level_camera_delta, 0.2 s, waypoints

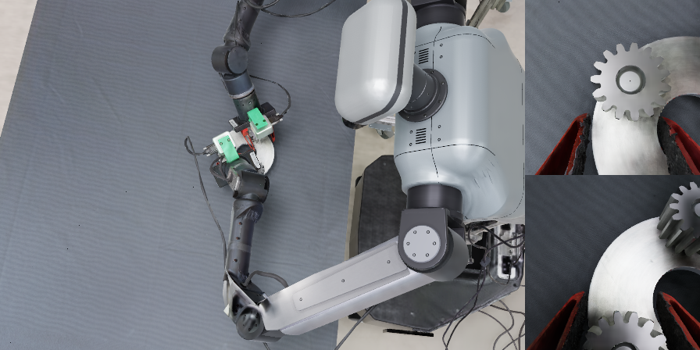R 2 1368 510, 32 75 -59, -89 2 -46, 44. L -75 1373 456, -25 82 52, 89 -2 45, 44. Camera 1408, 0 96 29, 100 0 0

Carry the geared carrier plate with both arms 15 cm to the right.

R496479524499501501483 L497480522501500503483
